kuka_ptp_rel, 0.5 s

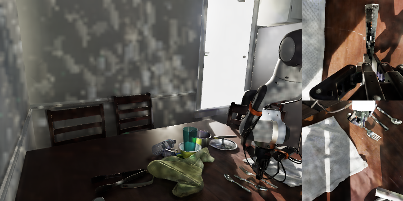R joints -46 30 -8 -131 17 161 -51, 437 283 16, 1 1 -100, -95 31 0, 10. Camera -574 190 586, 78 59 -22, 60 -80 2

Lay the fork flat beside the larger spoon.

PTP_REL {A1 0.08, A2 0.12, A3 -0.16, A4 0.41, A5 -0.35, A6 -0.66, A7 0.32}
GRIP(37.5)
